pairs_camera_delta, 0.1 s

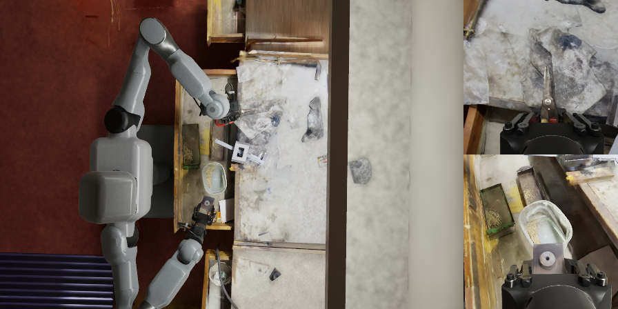R -111 228 2003, 16 -53 83, 95 30 0, 52. L 31 -187 1916, 34 -4 94, 12 99 0, 25. Camera 2004, 2 -1 -100

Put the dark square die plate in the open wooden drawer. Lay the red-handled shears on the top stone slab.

R: position x=-33 y=-5 z=+51 rotation rx=-0.9 ry=-1.3 rz=-1.1 grip=-41 | L: position x=+65 y=+20 z=-1 rotation rx=-0.3 ry=-1.0 rz=-1.4 grip=-25
